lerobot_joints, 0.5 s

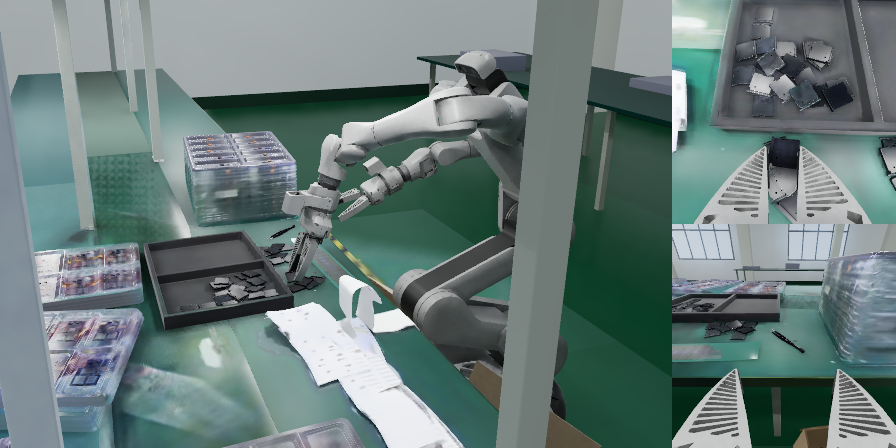R joints -129 3 9 -163 5 -18 5, 329 -270 55, 91 -2 -40, -2 -100 2, 119. L joints -62 39 124 -106 -160 15 58, 582 123 44, 37 3 -93, 5 -100 -1, 39. Camera 1070 1745 794, -33 -88 -34, -94 35 0
{"right_j1.pos": -128.6, "right_j2.pos": 3.1, "right_j3.pos": 8.7, "right_j4.pos": -162.5, "right_j5.pos": 5.3, "right_j6.pos": -17.5, "right_j7.pos": 4.6, "right_grip.pos": 99, "left_j1.pos": -62.3, "left_j2.pos": 39.2, "left_j3.pos": 124.0, "left_j4.pos": -105.6, "left_j5.pos": -160.3, "left_j6.pos": 15.3, "left_j7.pos": 57.7, "left_grip.pos": 33}

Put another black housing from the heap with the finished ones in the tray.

{"right_j1.pos": -128.6, "right_j2.pos": 3.1, "right_j3.pos": 8.7, "right_j4.pos": -162.5, "right_j5.pos": 5.3, "right_j6.pos": -17.5, "right_j7.pos": 4.6, "right_grip.pos": 100, "left_j1.pos": -64.8, "left_j2.pos": 38.8, "left_j3.pos": 126.2, "left_j4.pos": -85.7, "left_j5.pos": -135.9, "left_j6.pos": 43.5, "left_j7.pos": 25.5, "left_grip.pos": 0}
